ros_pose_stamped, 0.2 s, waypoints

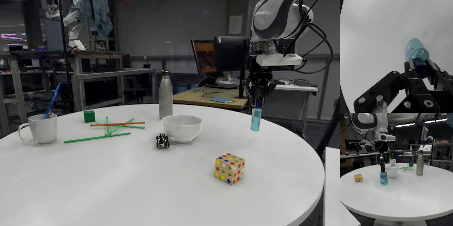R 385 -202 148, 0 -3 -100, 72 69 -2, 23. Camera 198 598 302, 57 -78 -24, -81 -59 0
pose: {position: {x: 0.3852, y: -0.2016, z: 0.1476}, orientation: {x: 0.393, y: 0.919, z: -0.013, w: 0.005}}
gripper: {position: 0.0229}

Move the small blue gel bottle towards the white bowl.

pose: {position: {x: 0.4259, y: -0.2036, z: 0.1485}, orientation: {x: 0.405, y: 0.914, z: -0.001, w: 0.001}}
gripper: {position: 0.0004}
